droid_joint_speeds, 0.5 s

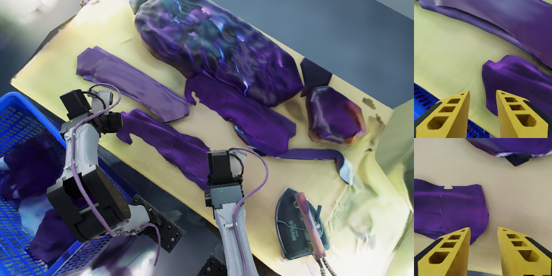R joints 44 92 58 -39 11 30, 264 50 81, 34 7 -94, 21 -98 1, 35. L joints 64 95 59 -30 10 26, 186 482 77, 34 28 -90, 59 -80 -3, 33. Camera 150 46 888, 21 15 -96, 59 -81 0

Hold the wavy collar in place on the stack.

[-0.23, -0.33, 0.03, -0.20, -0.21, -0.58, 0.63, 0.21, 0.12, 0.08, -0.08, 0.57, 0.66, 0.75]
